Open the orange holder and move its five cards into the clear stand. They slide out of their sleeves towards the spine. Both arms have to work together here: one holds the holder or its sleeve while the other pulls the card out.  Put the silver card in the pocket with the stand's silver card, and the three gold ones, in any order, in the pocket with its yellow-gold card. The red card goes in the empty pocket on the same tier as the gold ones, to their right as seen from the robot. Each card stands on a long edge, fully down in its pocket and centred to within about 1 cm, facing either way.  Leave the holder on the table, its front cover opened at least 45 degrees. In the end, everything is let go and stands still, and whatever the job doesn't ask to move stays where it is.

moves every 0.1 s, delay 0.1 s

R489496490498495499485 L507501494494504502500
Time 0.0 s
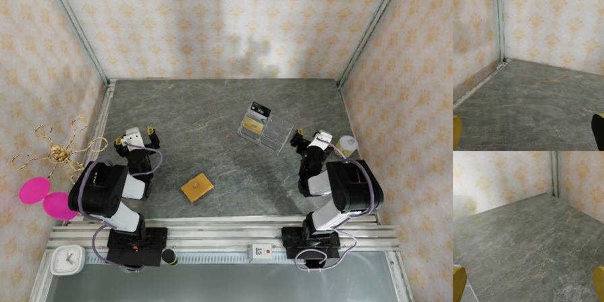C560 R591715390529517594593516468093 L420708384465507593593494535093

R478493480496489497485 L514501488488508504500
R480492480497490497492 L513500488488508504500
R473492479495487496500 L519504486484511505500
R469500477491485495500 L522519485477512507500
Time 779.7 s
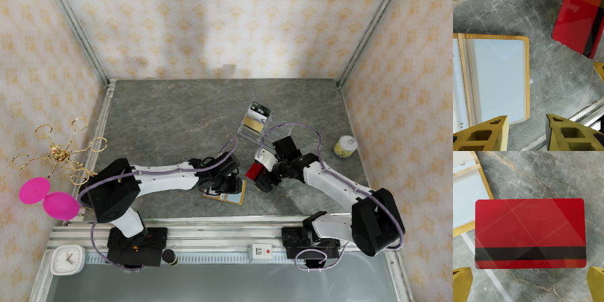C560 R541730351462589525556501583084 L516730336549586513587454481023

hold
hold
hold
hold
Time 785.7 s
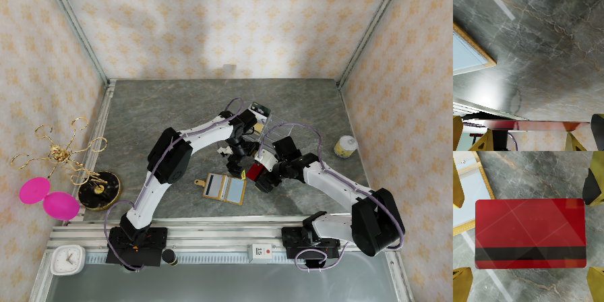C560 R541730351462589524556501583084 L531731357545583467555504584092

L504501503
L502501502
hold
L499501501
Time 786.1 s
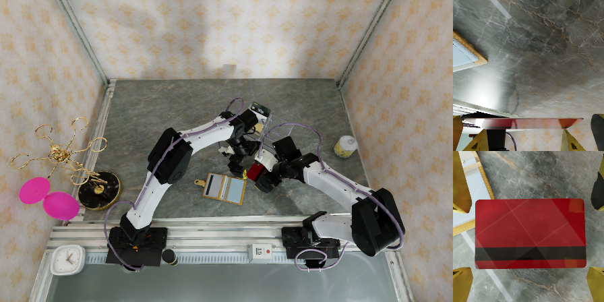C560 R541730351462589524556501583084 L533731358546583469555501584092

L498502500
L498502500
L498502500
hold
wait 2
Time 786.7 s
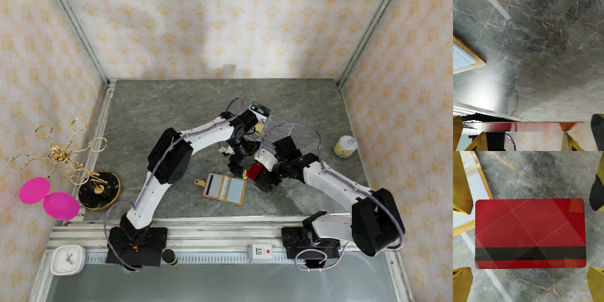C560 R541730351462589525556500583084 L533731358546583469555500584092

hold
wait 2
L500498500500500500481
L500499499500500500481
L500498500500500500489
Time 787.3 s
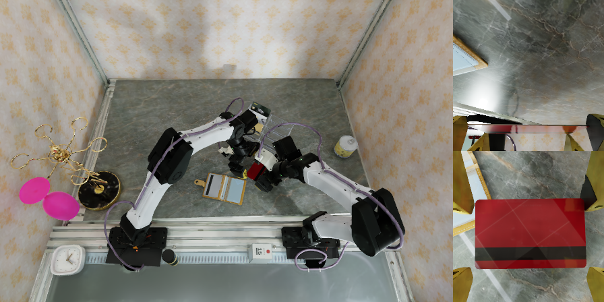C560 R541730352462589526556500583084 L532732358546583469555501584084

L500498500500500500490
L500498500500500500490
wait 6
R500500499499500500514
R500500499499500500510
R500500499499500500507
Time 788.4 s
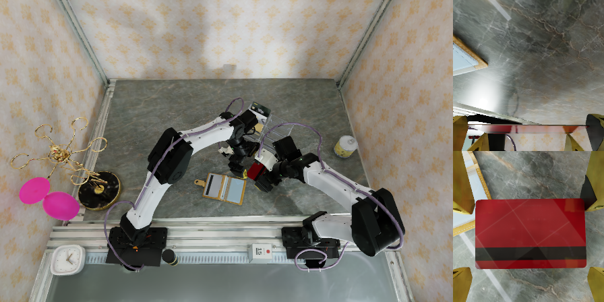C560 R541730351462589525556500583089 L532732358546583469555501584084

hold
hold
hold
R505502498 L495496503
R508503496500499499500 L491494505
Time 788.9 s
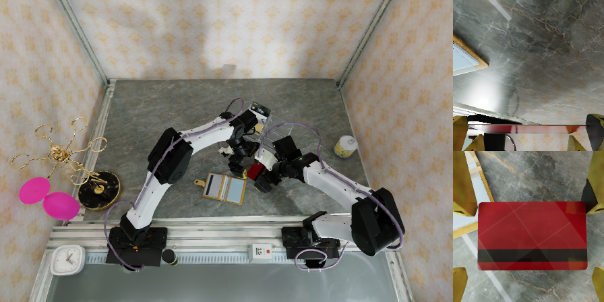C560 R541730351461589525555501583092 L532732357546583469555501584084

R510504493500497500500 L486490510
R513505490500495501500 L483485513
R510505487501493501500 L484481516502502499490
R505508483501491502500 L489479517504504499490
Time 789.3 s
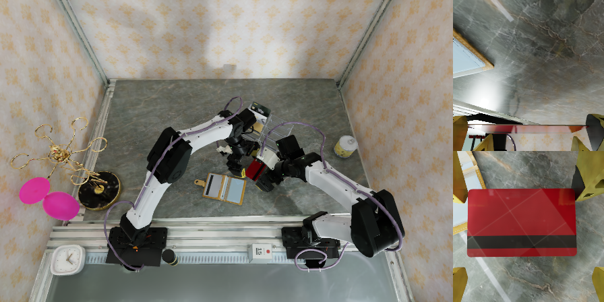C560 R543729352460588526555501583092 L530730359545584468554503584084

R497509480501489504500 L496478514509508500490
R493509481501489505500 L499482511512511502490
R488506483502489506500 L498489509515514505490
R485504487504489508500 L498494510517516507490
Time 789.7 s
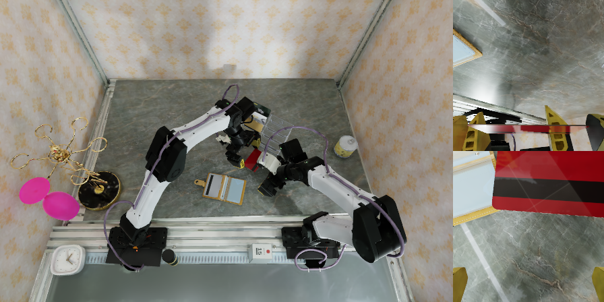C560 R543731348455587522549503587092 L530720365545586475558493581084

R483502490505489508500 L500500507518519508490
R481502490506488508500 L501504505518520509490
R481501491506489508500 L500506506519520510490
R482502491505490508500 L500505508520519509490
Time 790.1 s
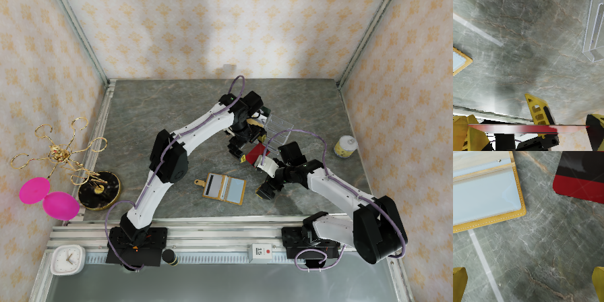C560 R539731345449584519541505591092 L532714367539591486571481568084

R482502492505491507500 L501504510521519509490
R482501493505491507500 L502503512521519509490
R482503493505492506500 L504502514522519508490
R484504493504493505500 L505503515523520508490
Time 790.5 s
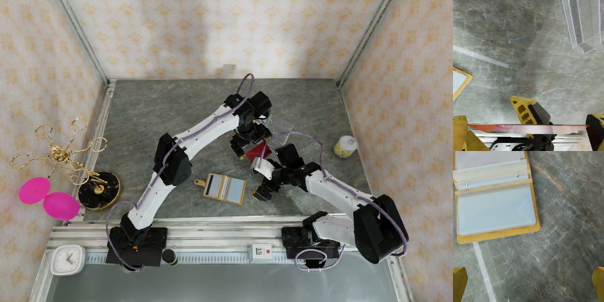C560 R534730344442580518534504594092 L534711368532595498582473551084

R485506493503494504500 L505505515523520509490
R485506494502495503500 L508501517524520507490
R486507495501496502500 L510498519525520506490
R486507496501497502500 L513496521526519505490
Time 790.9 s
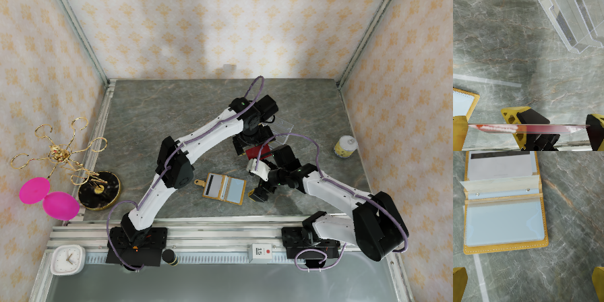C560 R530730343439578516528502596092 L534711369525596510592473530084

R486506498 L515494524527520503490
R485504499502499501500 L516493524527520503490
R483504500502499501500 L517490526527520502490
R482504502502499500500 L519483529528520500490
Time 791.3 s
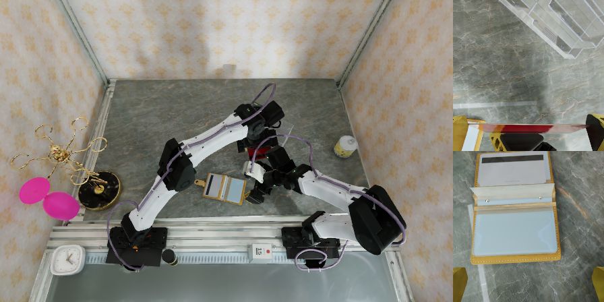C560 R525732341438577513524503597092 L537713372521595522597477507084

R481502506 L521481530528519499490
R478498509504501500500 L522480531528519499490
R476496510505501501500 L524477533528518498490
R476497510505501501500 L526476534528518498490
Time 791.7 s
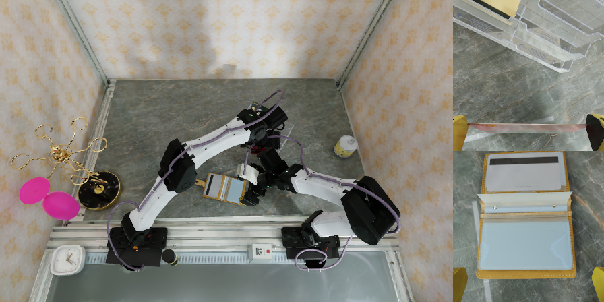C560 R520734340439579509521504598092 L540714377523591535597481485084

R477499510504501500500 L527478536527517498490
R477499510504502500500 L528482537527516499490
R477498510503502500500 L528488536525515499490
R479498509503502500500 L526493535523513500490
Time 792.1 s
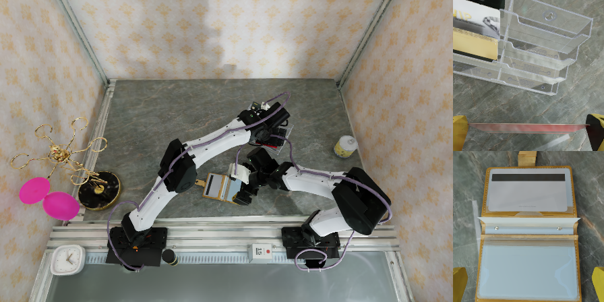C560 R514735340440580508519504598092 L546710384529583548593486466084

R482498509503502500500 L524499533520511500490
R488498507503503500500 L519503527515508500490
R490499507503503500500 L518502525513506500490
R490499507503503500500 L517499524512505499490
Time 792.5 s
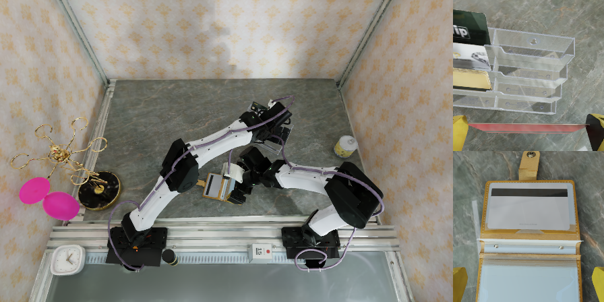C560 R509735341441580508518503598092 L550710389533578554589493455084

R490499507503502500500 L517497524512505498490
R490499506503502500500 L516497523512504498490
R490499506503502500500 L515497524512504497490
R490499505502502500500 L515497525512503497490
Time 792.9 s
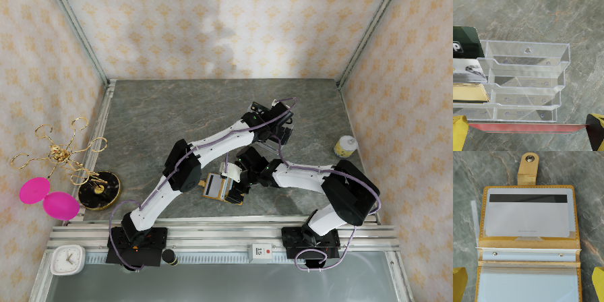C560 R507735342442581508519503598092 L553710391535575555586497449084

R491499505502502500500 L514498524511503497490
R494499505502502500500 L511498523510502497490
R496500504502502500500 L509498521509500497490
R498501503502502500500 L507497520508499496490
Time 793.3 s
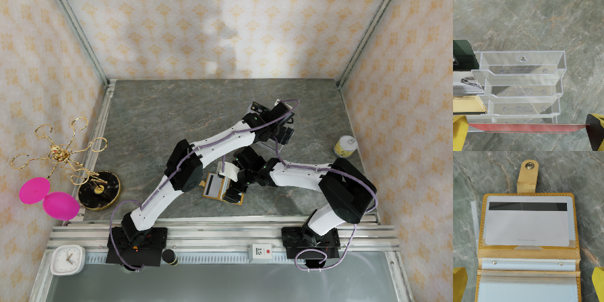C560 R505735342442581508519503598092 L555710392537574557584499446084

R498501503502502500500 L507497519507499496490
R498501503502502500500 L507498519507499496490
R498501503 L506498519507499497490
R498500503 L505498517506499497490
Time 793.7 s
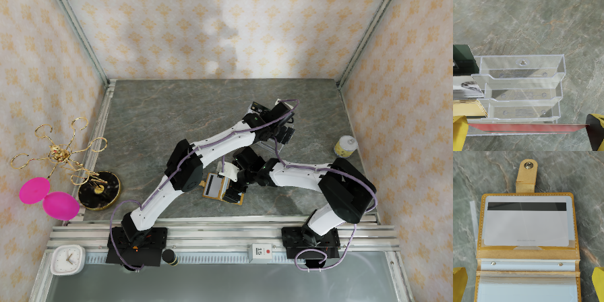C560 R505735342443581509519503598092 L555710393537572558584500446084

R499500502 L504496513505499497490
L505493508504499496490
L505492504503500497490
L504495500
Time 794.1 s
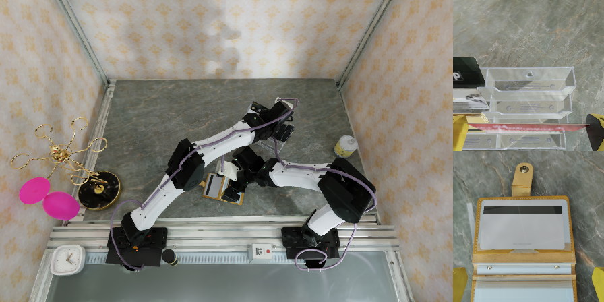C560 R505735343442581511520501598092 L556711397538569562585501447084

R501501498 L502498499
R501502498 L501499498
R501502498 L500500498
R502502499 L500500498
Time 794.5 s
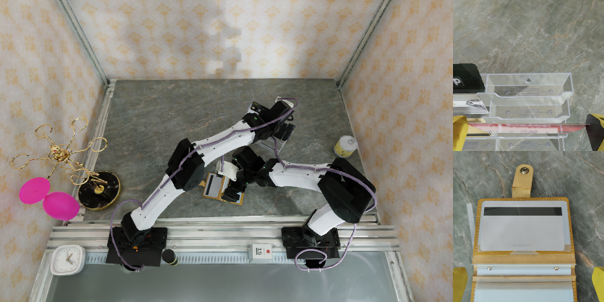C560 R504735343442581511520501598092 L556710398539568562585501447084

R502502499 L500501498
R502502499 L500501498
R502502499 L500501498
R502501499 L500501498
R502501499 L500501498
R502501499
R502501499
R501501499 L500506499
L500511500498500501490
L500515500
L500517500
L500520499
L500523499497499501490
L500523500497499501490
L501520501
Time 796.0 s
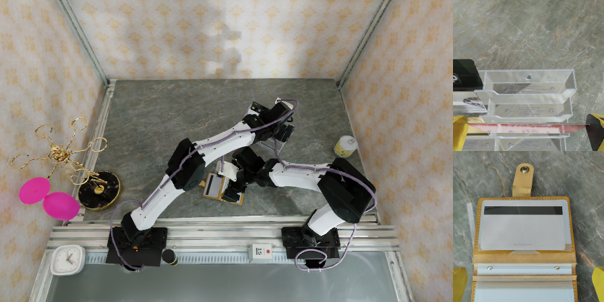C560 R504735343442581511520501598092 L556712398538568562585501447084

L501519500
L500518500
L500516499
L500515499
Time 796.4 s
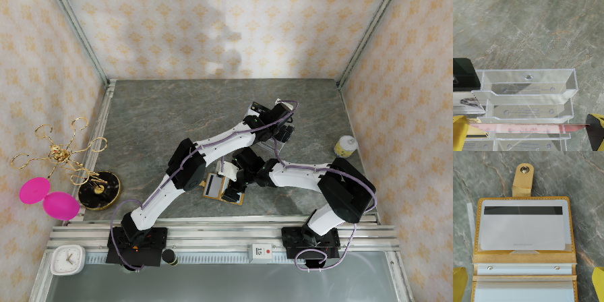C560 R504735343442581511520501598092 L556713398538568562585501447084

L500515499
L499515499
L499514499
L500510499
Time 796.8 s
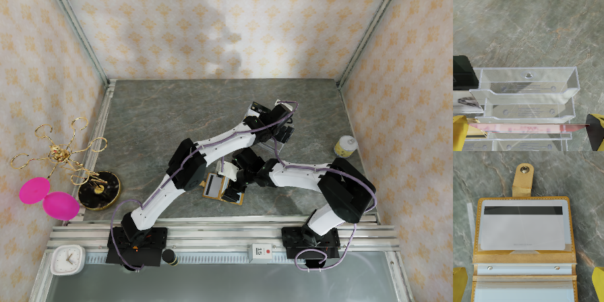C560 R505735343442581511520501598092 L556715398538569562585501447084

L500504500
hold
L501497500
L501497500
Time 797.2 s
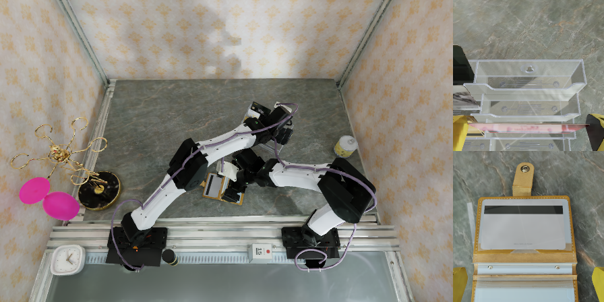C560 R505735343442581511520501598092 L556718398537570561585501447084

L500497500
L500497500
L500497500
L500497500
L500497500
L500497500
R502500499501500504500 L500497500
R505499499502500509500 L500497500
R505498499504500513500 L500497500
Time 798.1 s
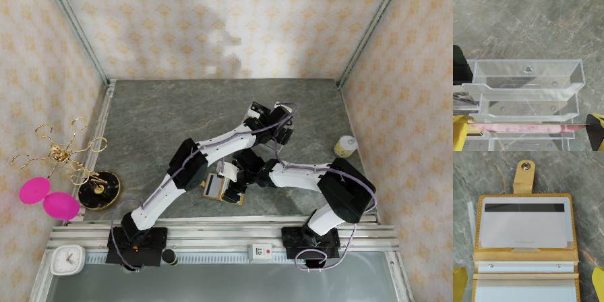C560 R506737342443581510520502598092 L556718398537570561585500447084

R500488503506499519500 L500497500
R494479507509499522500 L499499500
R493479507509499523500 L499502500
R491479507508499518500 L499505501500501501490
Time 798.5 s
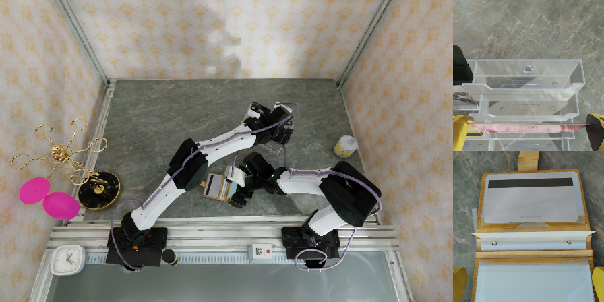C560 R510740340435575510521505598092 L556718398537570561585500447084

R489479508507498514500 L498508500
R488479508506499511500 L499507501
R490482507506499509500 L498509500
R492484506505499507500 L499507501
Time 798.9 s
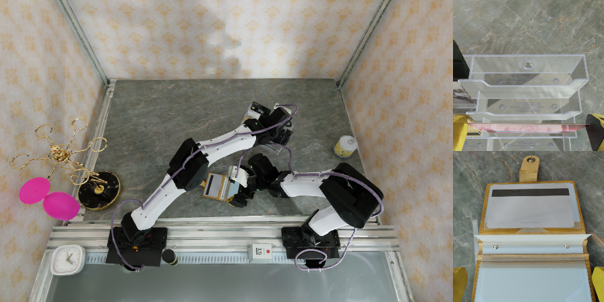C560 R510738340429569512520504598092 L556720397537570560585500447084

R493486505504500506500 L498507501
R494487505504500505500 L499506500
R496491504503500504500 L499506500
R498496502 L499505500
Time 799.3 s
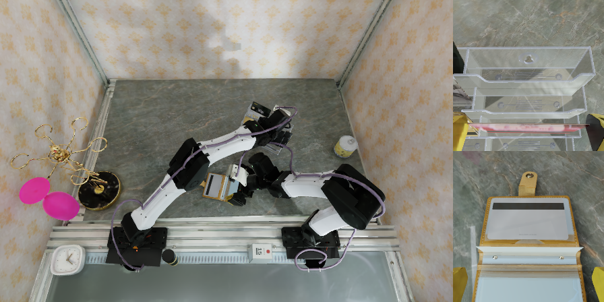C560 R508735341426565514519501598092 L556723397537571560585501447084

hold
L500497501
R501502499 L500495501
L500496501
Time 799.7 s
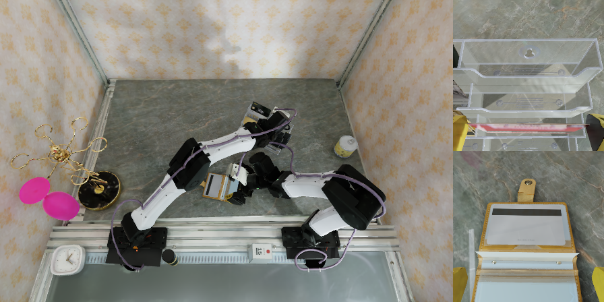C560 R508734342424564514519500598092 L556724397537571560585501447084

L499496501
L499496501
L499496500
L499495500
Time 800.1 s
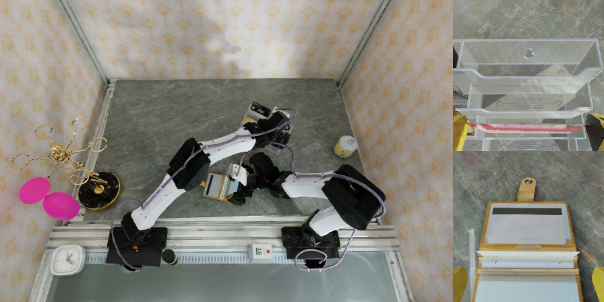C560 R508734342424564514519501598092 L556725397537571560585501447084

L500494501
L500492501
L500492501
L500492501
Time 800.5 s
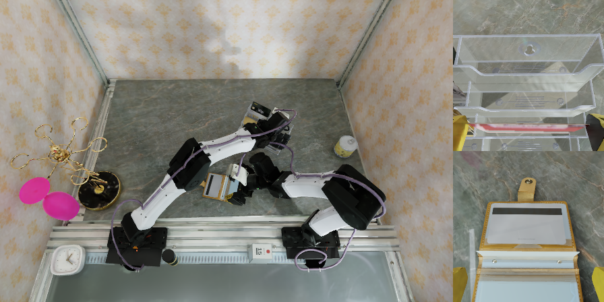C560 R508734342424564514519501598092 L556726397537571560585501447084

L500493501
L500493501501500499514
L500493501501500499507
L500493501500499499505
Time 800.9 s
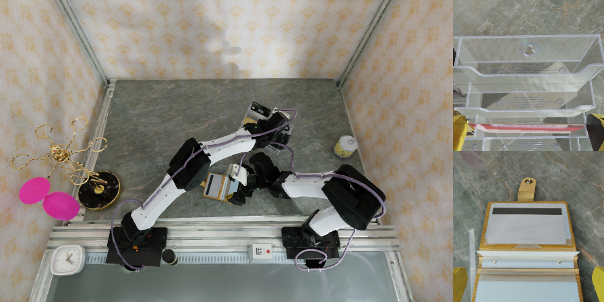C560 R508734342424564514519501598092 L556725397537571560584501446088

L500495501
L500497500
L500498500
L500498500
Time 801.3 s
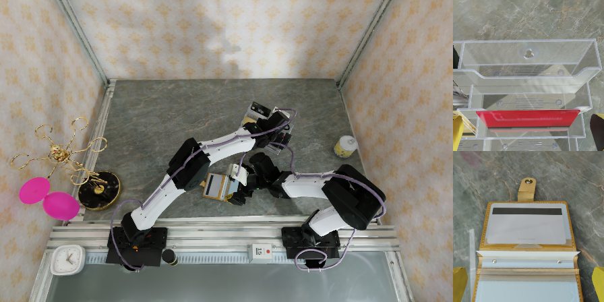C560 R508734342424564514519501598092 L556724397537571560584501446091

L500498501
L498493498
L496489495
L491482488
L488473483
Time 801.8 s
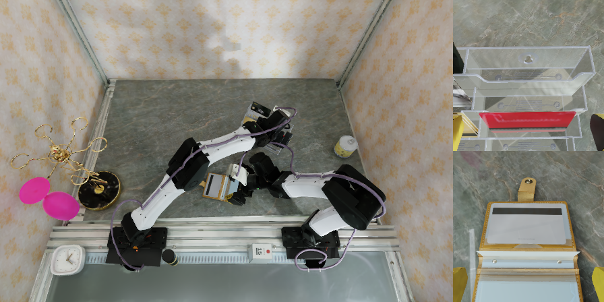C560 R508734342424564514519501598092 L556721397538570561584501446091

L489481484
L492496487
L494514491498500504500
L495527492496500506500
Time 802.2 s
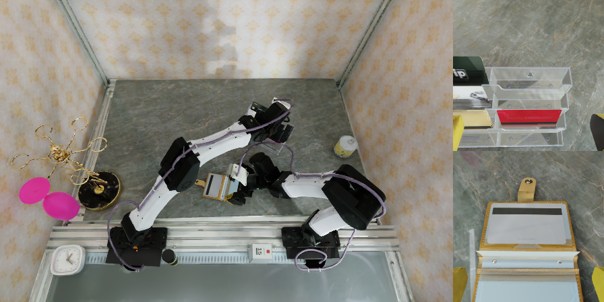C560 R508734342424564514519501598092 L554709396541566563585498447091

L496527492496500506500
L498521493497500504500
L498520495498500504500
L498517495498500503500
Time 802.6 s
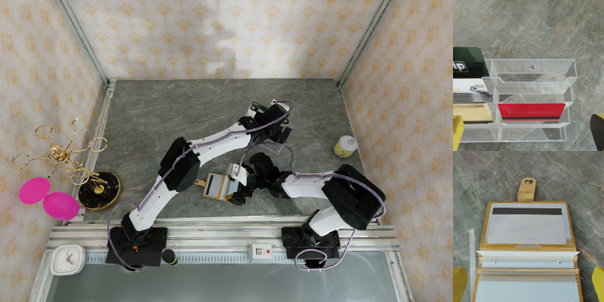C560 R508734342424564514519501598092 L553712395539569561585500447091

L501510497
L502506498
L502504499
L501504500
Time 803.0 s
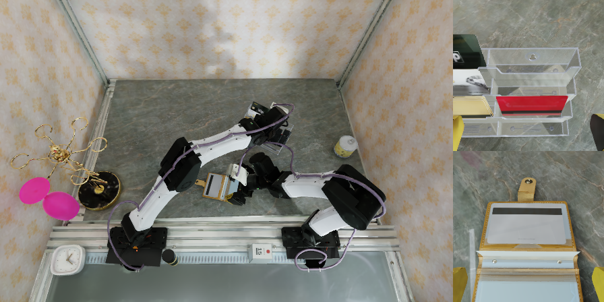C560 R508734342424564514519501598092 L552714394538570560585500447091

L500504501
L500504502
L500504501
L500504501
L500504501
L500504501
L500504501
L500504501
L500503501
L493501497498499499460
L485498494496499497460
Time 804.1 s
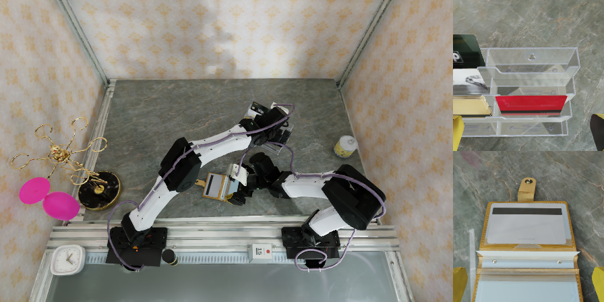C560 R508734342424564514519501598092 L552715393538570560585500447072

L476493489493499494460
L475475486493499489476
L472453488494499481486
L471442491495498476500
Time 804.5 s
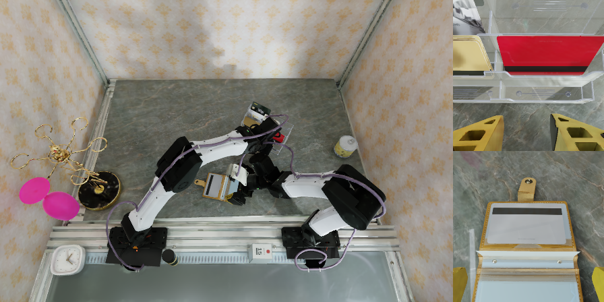C560 R508734342424564514519501598092 L543728387532579552586499448029

L482447496497499479500
L482457494495500480500
L480468490493501480500
L472476484491501481500
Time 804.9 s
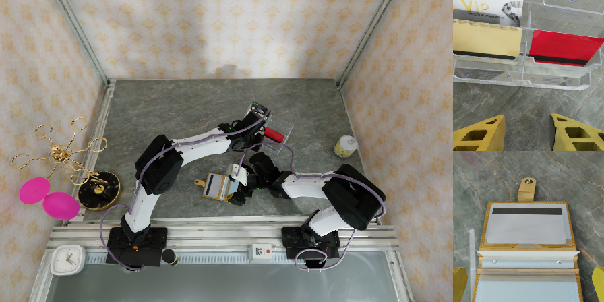C560 R508734342424564514519501598092 L533721384540577549587485453028

L470471485491500480500
L473466486491500478500
L475465485492501477500
L474468484491501477500
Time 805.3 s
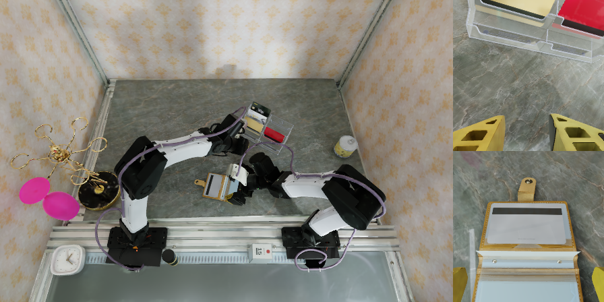C560 R508734342424564514519501598092 L520724379546579540586470460028

L473472482490501478500
L476474482491502479500
R499500500499500498500 L477475479491502479500
R498500500 L477476477490502478500
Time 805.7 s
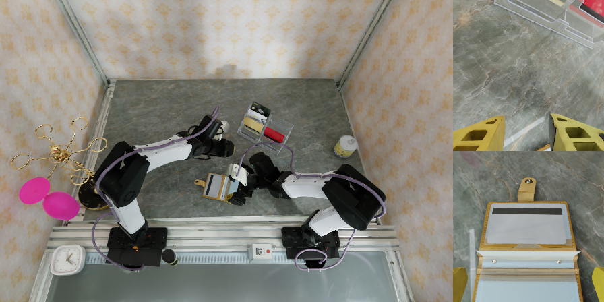C560 R508734342425564514519501598092 L508724373555577532583454469028

R498500501499501497500 L482476479492502480500
R495498504500501497500 L483477477491502480500
R492497504500501496500 L483479473491503479500
R490494504500500497500 L488479476493503481500
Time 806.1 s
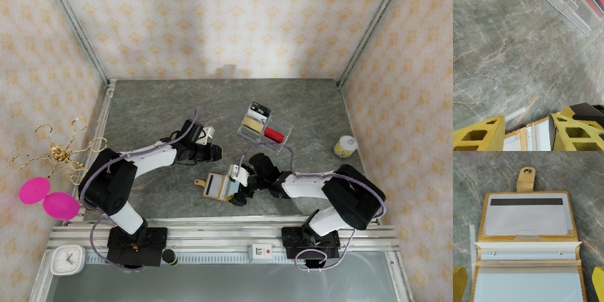C560 R509736341427567514521502598092 L498726367564573525577440479028

R489494504500500496500 L487480474493503481500
R490496504499500495500 L488481472493503480500
R490497503499500495500 L488482474494503482500
R491497502499500495500 L487484472493502481500
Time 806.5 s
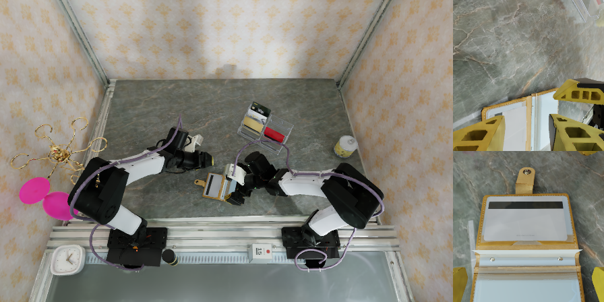C560 R507736342431571514521501598092 L491728358572567519570429489028

R491498502499500494500 L488485470492503480500
R491497502499500495500 L491484475495503482500
R491497502499500495500 L494485476495503483500
R492498502499501495500 L497485477497504483500
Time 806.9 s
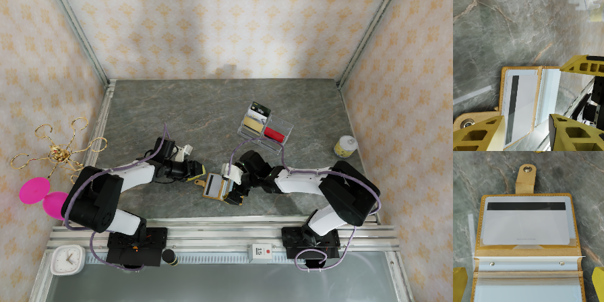C560 R506736342435575513521501598092 L485731350578561514562421500028

R493498502499500496500 L499485482498503485500
R492499502499500495500 L502486484499503486500
R492499502499500494500 L506486486500503487500
R491498502500500496500 L505485490501503489500
